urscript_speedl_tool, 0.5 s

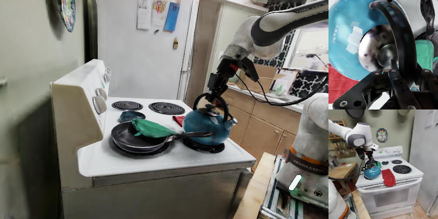R 208 146 639, -37 91 -19, -68 -40 -61, 25. Camera 320, 4 32 95, 99 -13 0

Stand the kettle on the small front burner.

speedl(in_tool([0.000, 0.000, 0.000, 0.01, 0.00, 0.00]), a=5)
rq_move(118)
